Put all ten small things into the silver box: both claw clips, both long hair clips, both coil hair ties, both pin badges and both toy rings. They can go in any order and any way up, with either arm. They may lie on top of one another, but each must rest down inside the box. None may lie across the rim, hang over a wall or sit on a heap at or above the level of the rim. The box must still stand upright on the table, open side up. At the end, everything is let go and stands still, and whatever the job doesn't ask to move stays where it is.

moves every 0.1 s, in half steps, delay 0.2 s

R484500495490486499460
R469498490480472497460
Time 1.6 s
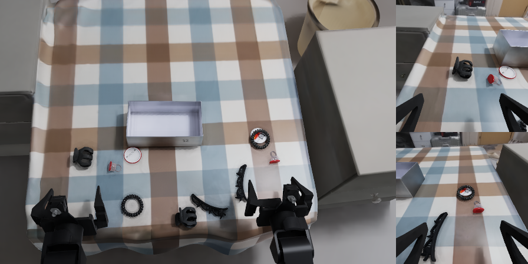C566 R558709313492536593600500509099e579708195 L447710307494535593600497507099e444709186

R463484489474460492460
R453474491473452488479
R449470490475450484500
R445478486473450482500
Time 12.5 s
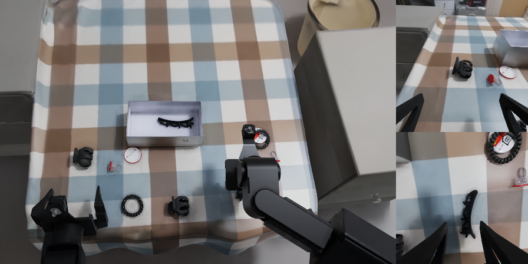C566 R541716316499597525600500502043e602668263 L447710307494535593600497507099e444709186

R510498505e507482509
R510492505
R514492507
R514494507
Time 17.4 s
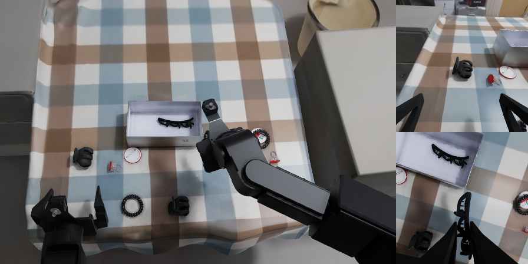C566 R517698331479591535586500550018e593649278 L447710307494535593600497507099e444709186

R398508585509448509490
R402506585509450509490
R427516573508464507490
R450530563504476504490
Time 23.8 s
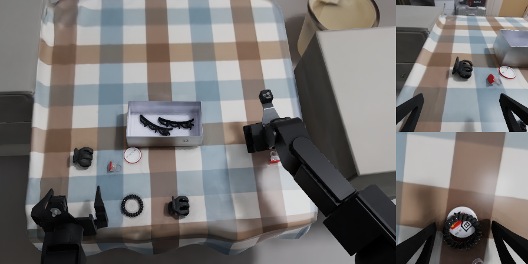C566 R558724347491593535597500524075e604660268 L447710307494535593600497507099e444709186

R498506498498500500460
R496506498498500500460
R494504498500500500460
R496486498500500500460
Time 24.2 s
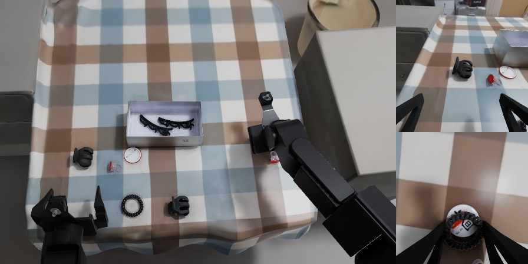C566 R558725346492594534597500524051e604660267 L447710307494535593600497507099e444709186

R494468496498498500460
R498436500
R499406508
R507420515508500501490
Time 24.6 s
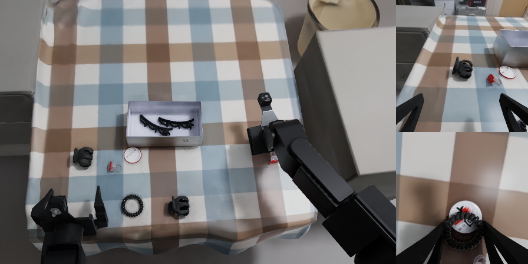C566 R556723344492595530597500524051e604659268 L447710307494535593600497507099e444709186

R515454513508502501490e517490493
R516486503
R512492501
R508488503
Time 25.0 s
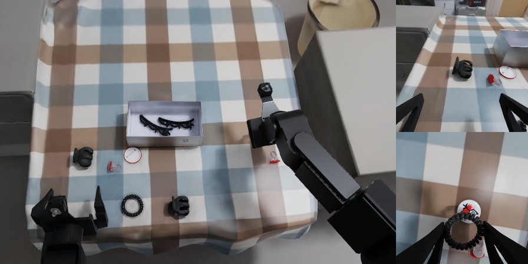C566 R556715345492594532597500525051e605656268 L447710307494535593600497507099e444709186

R508486505
R510488505
R512492505
R510494503
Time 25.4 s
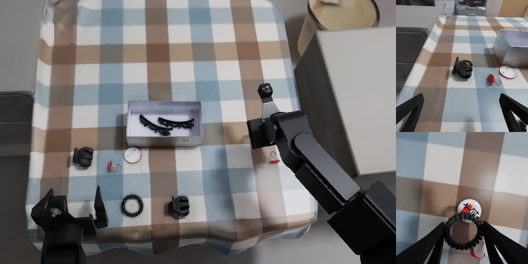C566 R556714345491594533597500525051e605657268 L447710307494535593600497507099e444709186

R504498502
hold
hold
hold
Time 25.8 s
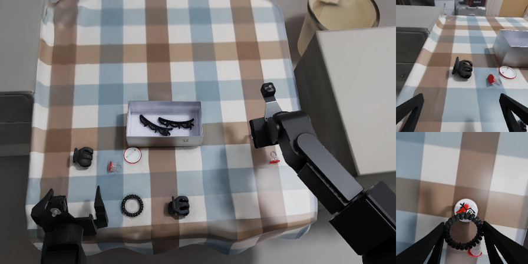C566 R557714345492594533597500524051e605657268 L447710307494535593600497507099e444709186

R472486504
R441472508
R397454515
R354444518500492504490
R341460515498490504490
R353476516
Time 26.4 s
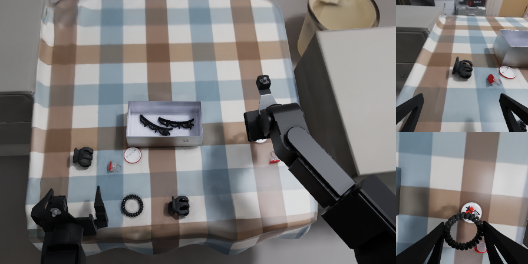C566 R545706348493594533598500522051e598655273 L447710307494535593600497507099e444709186

R369498515
R373508515
R371508517496500496490
R373506515
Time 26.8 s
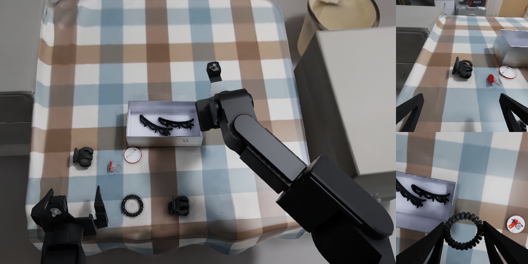C566 R518702351490594532597501525051e577653281 L447710307494535593600497507099e444709186

R397520515
R421538511496502498490
R464568505494504496490
R490584501494504496490
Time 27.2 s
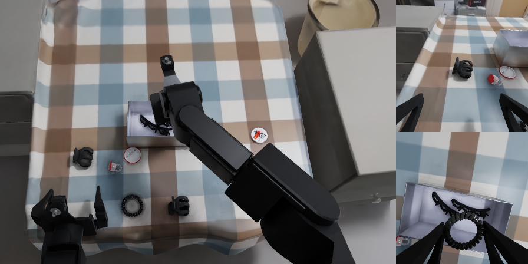C566 R496704354490594533597501526051e557651284 L447710307494535593600497507099e444709186

R502574496494504498490
R503568486492504499490
R493540485494500500490
R487518489
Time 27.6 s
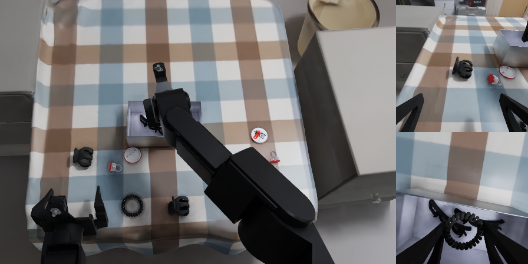C566 R497716356493594533597499524051e549652283 L447710307494535593600497507099e444709186

R483508491
R485506491
R485506491498500502514
R485506491498500502510
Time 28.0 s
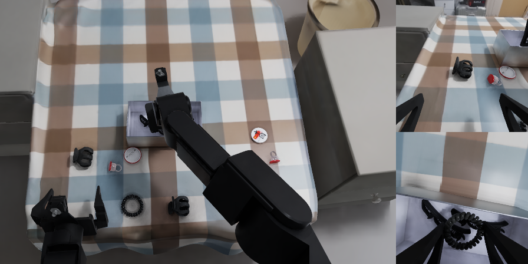C566 R497718355493595532597499525051e548653283 L447710307494535593600497507099e444709186

R488504493498500500509
R494504496
hold
hold
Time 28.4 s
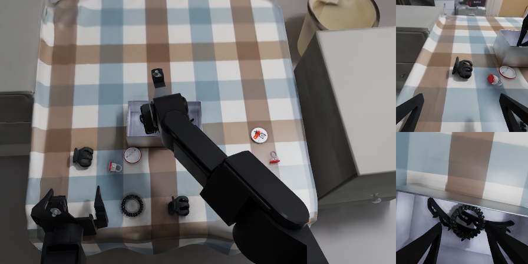C566 R494718354492595531597500525059e547653283 L447710307494535593600497507099e444709186

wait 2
R502468500
R504436498
R522412504506488502500
R557406512510482503500
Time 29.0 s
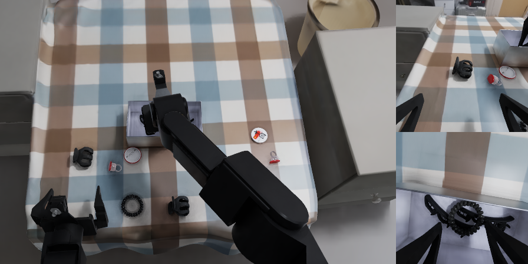C566 R494716352493596527597500523059e551652283 L447710307494535593600497507099e444709186

R610442510508478501508
R630472501508472499508
R637490491506472500505
R635502483502470500500
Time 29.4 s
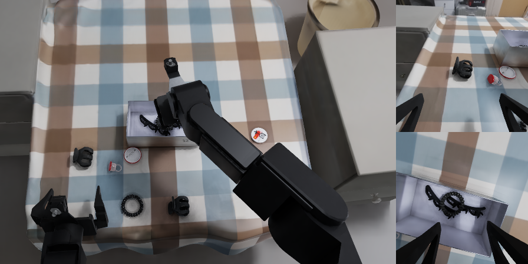C566 R510703353488595530593500538066e569651283 L447710307494535593600497507099e444709186

R631510483502472500500
R631512489504474500500
R629526487504474502500
R629540489502478500500
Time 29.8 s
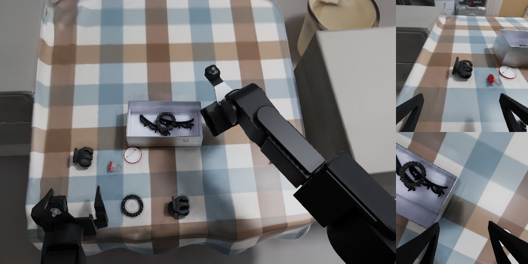C566 R534705350481594527582500558066e592650278 L447710307494535593600497507099e444709186

R613550490500486498500
R597554495498492498500
R561550494
R538548497
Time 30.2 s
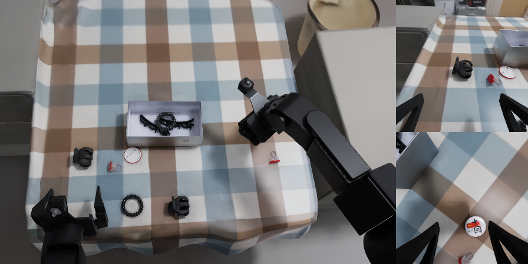C566 R551712349473593526571501570066e604649273 L447710307494535593600497507099e444709186

R522530498e498516494
R516516497e500512494
R504504498
hold
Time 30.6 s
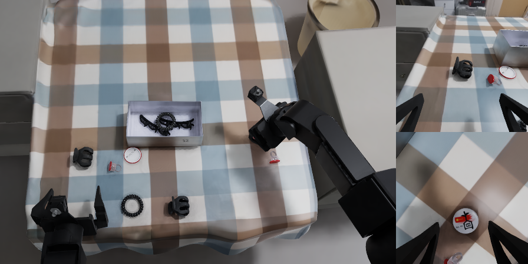C566 R557719348476594524572500569066e605651271 L447710307494535593600497507099e444709186

hold
R500514502
R502532502
R504542498
R508540495
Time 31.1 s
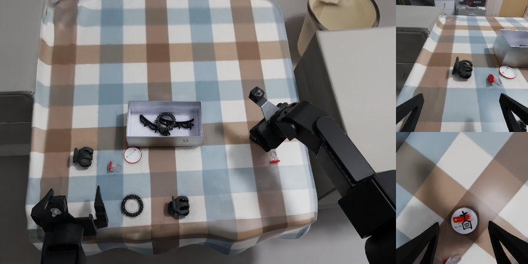C566 R557720349475593526572500570066e604652271 L447710307494535593600497507099e444709186

R508528497
R506520496
R502516496
R500514494
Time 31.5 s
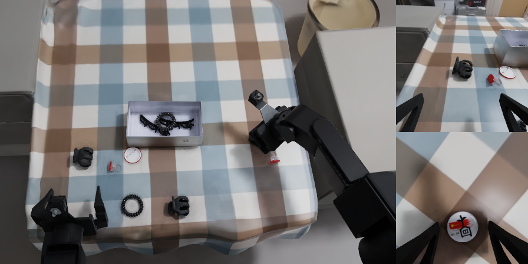C566 R557724349475593526573500569066e603653272 L447710307494535593600497507099e444709186

R502512494
R502510496
R502510496
R502508496
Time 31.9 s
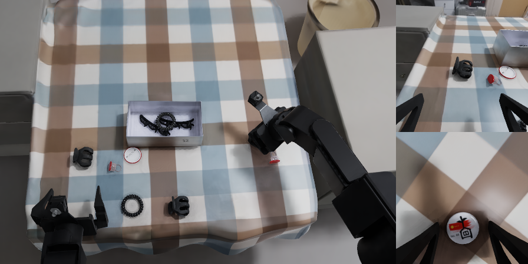C566 R557725349475593525573501569066e602653272 L447710307494535593600497507099e444709186

R500508496500498498460
R502508496500498498460
R498508494498498498460
R500508494498500500460
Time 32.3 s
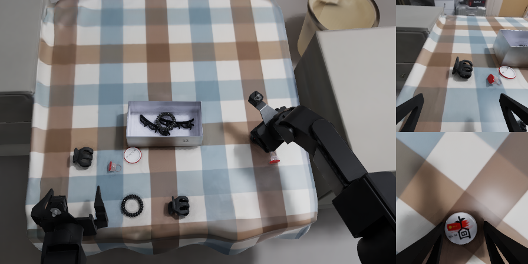C566 R557725349476593526572500569042e602653272 L447710307494535593600497507099e444709186

R498488494498500500460
R500470494498500500460
R500438498
R500408506
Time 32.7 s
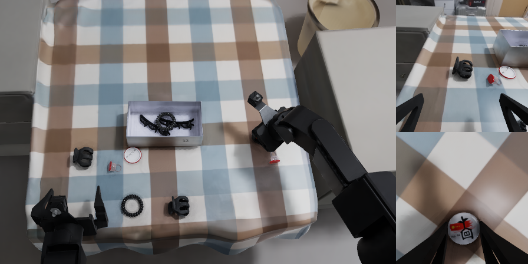C566 R557725348477595523572500569042e603653272 L447710307494535593600497507099e444709186

R509420515508500503490
R510438523512502505490
R507464517508502505490
R507472511506500502490
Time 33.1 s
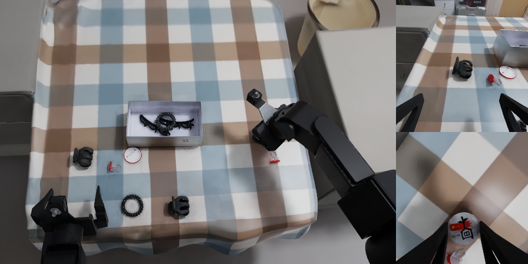C566 R556717347478595522571500570042e605651271 L447710307494535593600497507099e444709186

R511474513
R509474513506502502490
R509478511
R505482508
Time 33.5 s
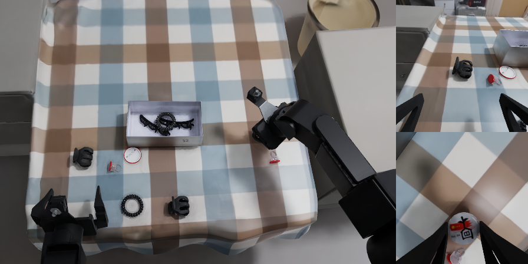C566 R556716347477595523571500570042e606650271 L447710307494535593600497507099e444709186

R502488506
R500494502
hold
hold
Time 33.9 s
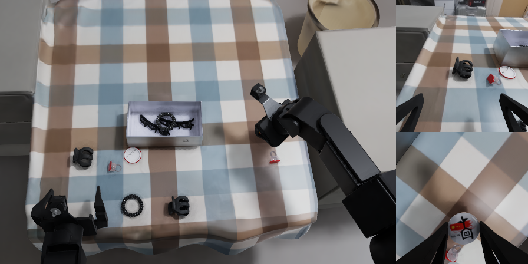C566 R557714348477594525571499570042e607650271 L447710307494535593600497507099e444709186

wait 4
R468482504498508500490
R435464506498516500490
R381444508502518502490
R335436509502516504490
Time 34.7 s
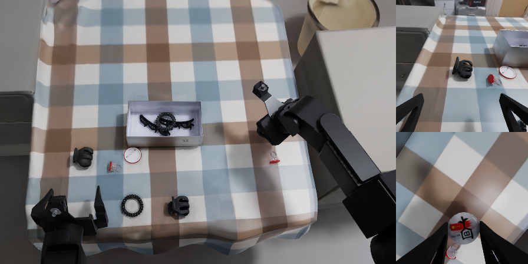C566 R558712349482595526579498561042e604650272 L447710307494535593600497507099e444709186

R313450507502514506490
R325466510502520502490
R341488509500526500490
R341498509498526500490
